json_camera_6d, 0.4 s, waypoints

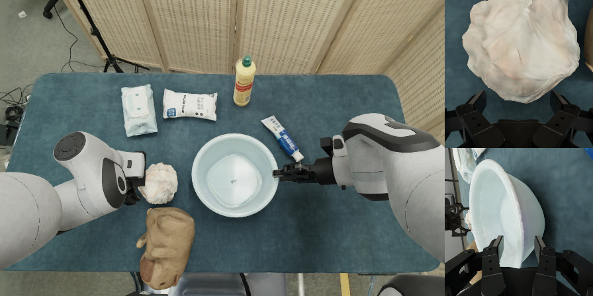R 177 82 773, -79 16 59, 60 34 72, 43. L -265 113 823, 12 36 92, 7 93 -37, 85. Camera 852, 1 -37 -93
{"right": {"position": [0.177, 0.082, 0.773], "rotation": [0.086, -0.925, 0.370, 0.601, 0.344, 0.721], "gripper": 0.043}, "left": {"position": [-0.265, 0.113, 0.823], "rotation": [0.990, -0.111, -0.089, 0.070, 0.926, -0.370], "gripper": 0.085}}

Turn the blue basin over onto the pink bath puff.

{"right": {"position": [0.170, 0.084, 0.780], "rotation": [0.088, -0.925, 0.370, 0.601, 0.346, 0.721], "gripper": 0.000}, "left": {"position": [-0.265, 0.113, 0.823], "rotation": [0.990, -0.112, -0.089, 0.072, 0.926, -0.370], "gripper": 0.085}}
